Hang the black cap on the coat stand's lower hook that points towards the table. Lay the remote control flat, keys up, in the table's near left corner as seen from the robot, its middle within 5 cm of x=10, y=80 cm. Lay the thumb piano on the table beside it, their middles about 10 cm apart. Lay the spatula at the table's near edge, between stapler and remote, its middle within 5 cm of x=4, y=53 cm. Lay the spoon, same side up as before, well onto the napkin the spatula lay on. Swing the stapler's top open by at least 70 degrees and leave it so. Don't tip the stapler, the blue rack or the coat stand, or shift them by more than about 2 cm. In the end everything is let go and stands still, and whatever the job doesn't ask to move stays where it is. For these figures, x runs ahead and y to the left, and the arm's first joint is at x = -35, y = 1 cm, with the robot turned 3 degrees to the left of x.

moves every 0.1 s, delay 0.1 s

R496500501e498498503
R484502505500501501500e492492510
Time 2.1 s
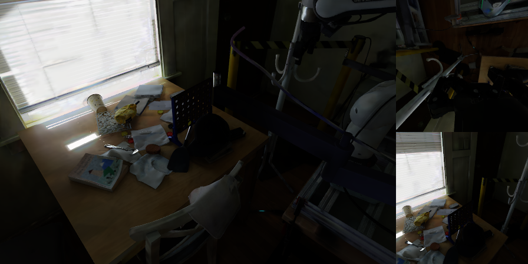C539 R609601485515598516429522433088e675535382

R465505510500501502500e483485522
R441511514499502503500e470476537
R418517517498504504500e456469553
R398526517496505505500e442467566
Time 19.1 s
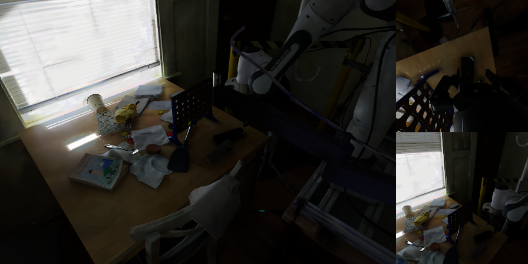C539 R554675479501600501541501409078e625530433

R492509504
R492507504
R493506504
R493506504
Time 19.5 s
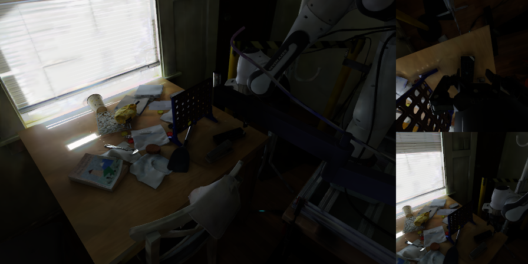C539 R553676479501600501542500409078e624530434

R494506504
R495505503
R497504502
R498502501
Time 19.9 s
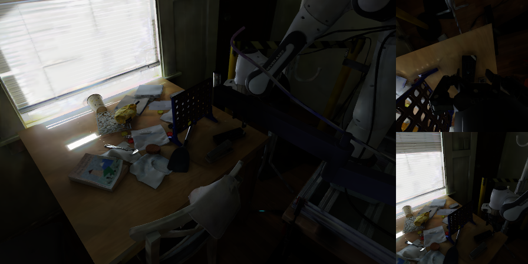C539 R552678480501600500543499410078e623531436

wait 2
R501498500
R501498500
R501498500
R502498500
R502498500
R502498500
R502498500
R502498500
R502498499
R502498499
R502499499
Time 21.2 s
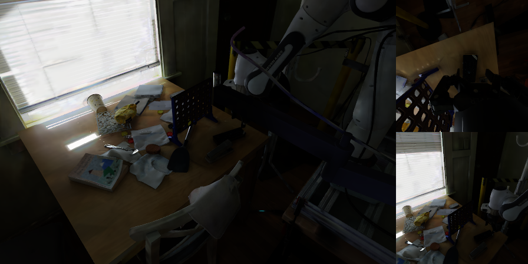C539 R551678480500600500543500410077e622532436

R502499499
R502500498
R502500499
hold
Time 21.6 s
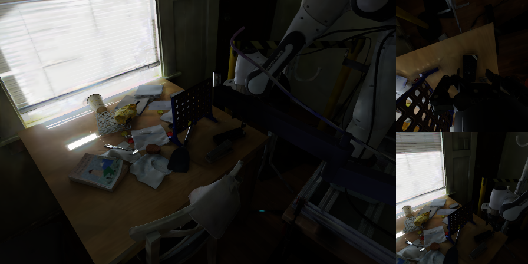C539 R551677480500600500543500410078e623531436

hold
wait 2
R500512500498500504500
R500524501496500508500
R500523502497500508500
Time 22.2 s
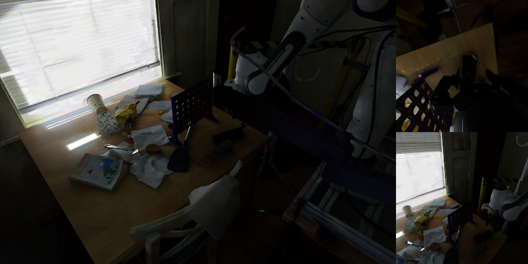C539 R552678480497600498543500410077e623532437

R500529503496500508500
R497530502496500509500
R495529501496500509500
R494528501496500508500
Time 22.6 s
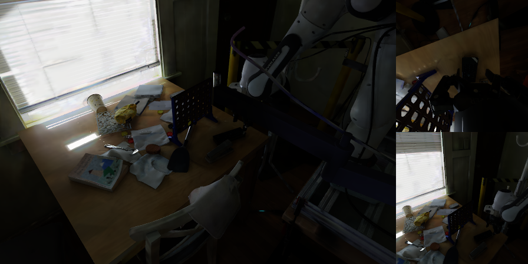C539 R553685480489599495542500409078e622533441

R493526501497500507500
R492522500497500506500
R492518500498500505500
R492517499498500504500
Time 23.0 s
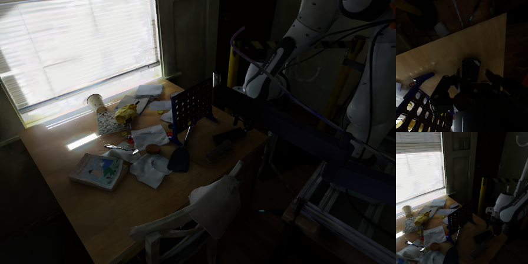C539 R553690480484598492542500409078e621536447

R491516500498500505500
R491516499498500505500
R491515500498500505500
R492512500498500503500
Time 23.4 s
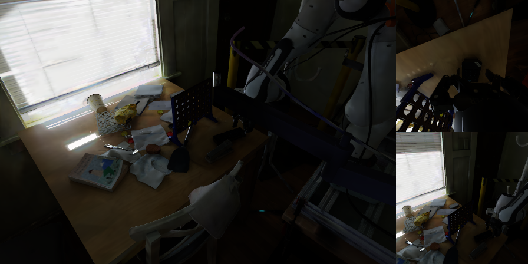C539 R553692480480598491542500409078e621538450

R492510500
R491507500
R490506500
R490506501500500502460
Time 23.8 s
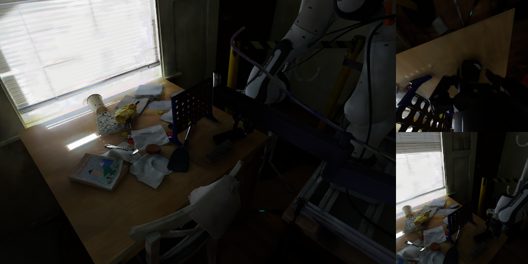C539 R553693480480597490542499409078e621539452

R490506501500500502460
R492506501499500502460
R494505501499500501460
R497503501499500501460
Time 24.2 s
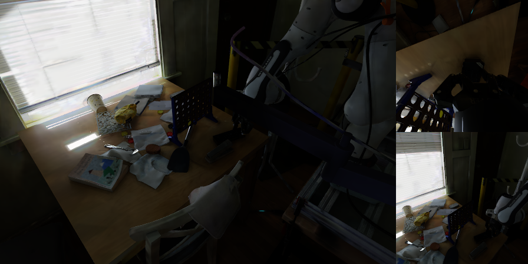C539 R551694480478597490542500409049e621540453

R499503501500500500460
R500503500500500500460
R500503500500500500460
R500503500
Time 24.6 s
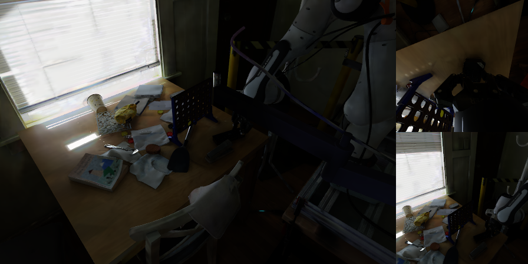C539 R550694480478597490542500409049e621539452

R500503500
R500503500
R500503500
R496479495
R492456491
R488436486
R488420483
R486428478
R483442472501502497490
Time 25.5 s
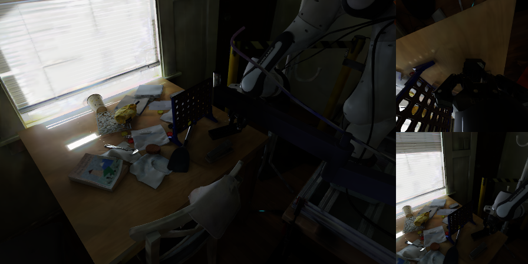C539 R543679477476596488544500410049e624534445

R486461472501503497490
R482479469500504497490
R477491468500504497490
R472496467500504497490
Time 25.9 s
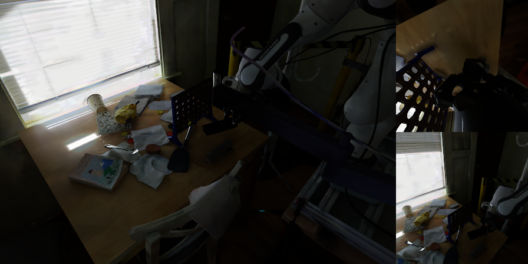C539 R536671468476596489543500410049e625530436

R477498475501504497490
R473500476501504498490
R470501477501504499490
R466502475501504499490
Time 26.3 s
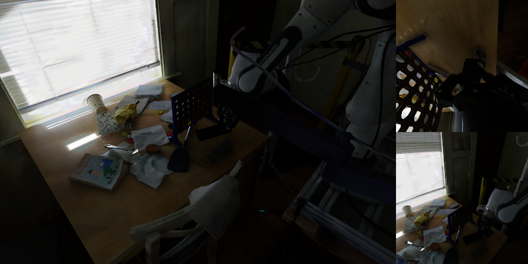C539 R528671459477597488542499409049e622532436

R472502481501504499490
R471502480501504499490
R469502479501504499490
R465502476502504499490
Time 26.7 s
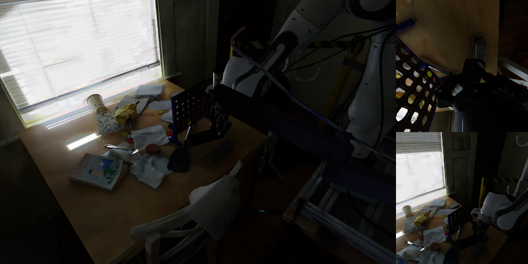C539 R519673452477596488541499409049e617534438

R471501480502504499490
R470502479502504500490
R469502478502504500490
R465502476502504500490
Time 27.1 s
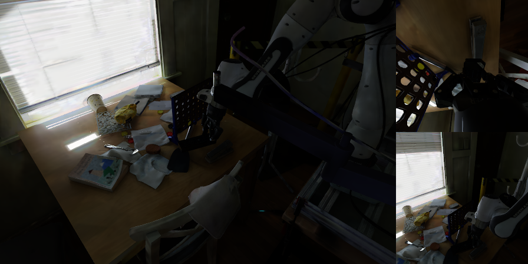C539 R510674444476596488540499408049e611537438

R471500480502504499490
R470500478502504499490
R469500477502504499490
R466501474502504499490
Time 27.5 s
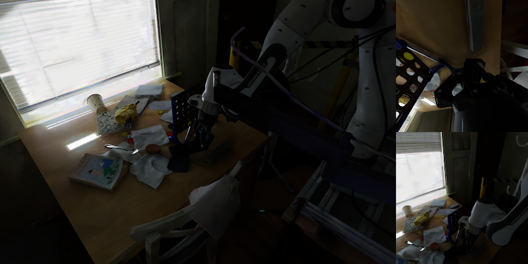C539 R501676436476596488538498408049e605540437

R473500479502504499490
R472500478502504499490
R472500477503504499490
R468500473503504499490
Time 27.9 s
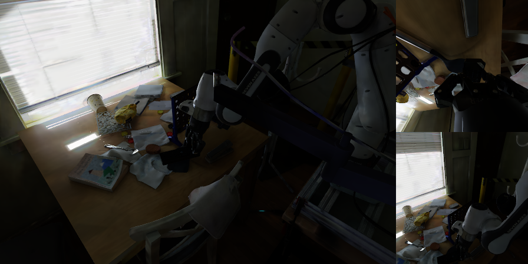C539 R493677428475596488537498407049e599544434

R474499478503503498490
R474499475502503498490
R473499475503504498490
R470499472503504498490
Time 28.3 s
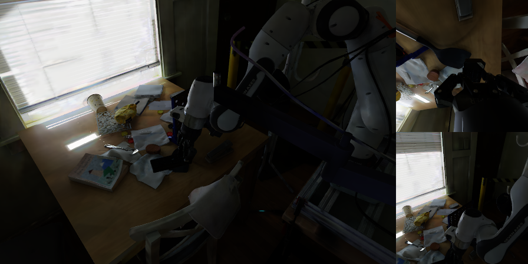C539 R485679419474596488536498407049e593548431

R476498477503504498490
R475498474503503499490
R474498474503504499490
R471498470504504499490
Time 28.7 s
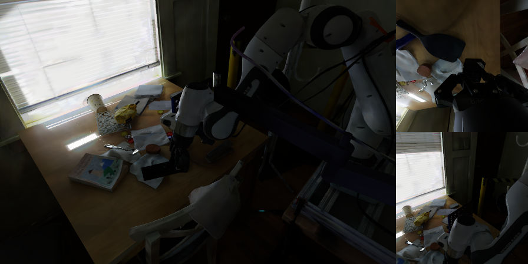C539 R478680410474596488534497406049e588552427

R476497476504504498490
R474498474504503499490
R473498473504504499490
R470498470504504499490
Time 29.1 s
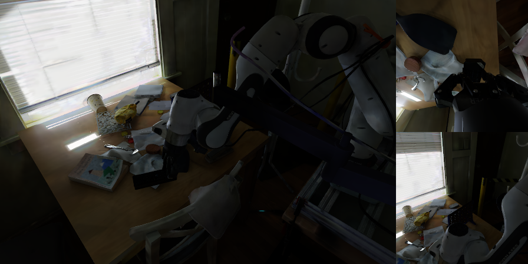C539 R471681400474596488533497406049e584557423

R475497475504504499490
R474497473504504499490
R472497472504504499490
R469496469504504500490
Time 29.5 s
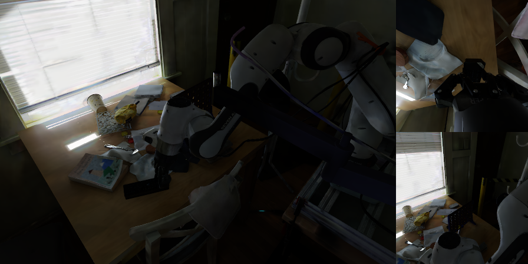C539 R465683390475596488532497405049e580562418

R473495475504504500490
R472496473504504500490
R471497472504504500490
R467496468504504500490
